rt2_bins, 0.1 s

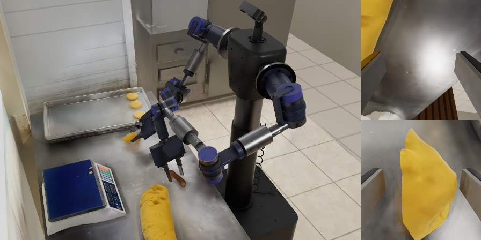R 527 -210 45, 67 -31 -68, -24 -95 19, 62. L 447 273 140, -14 40 -90, -93 -36 -1, 58. Camera 864 1473 1310, -28 -78 -56, -94 34 0

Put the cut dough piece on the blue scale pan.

0 128 128 128 128 128 128 85 128 128 128 128 128 128 91
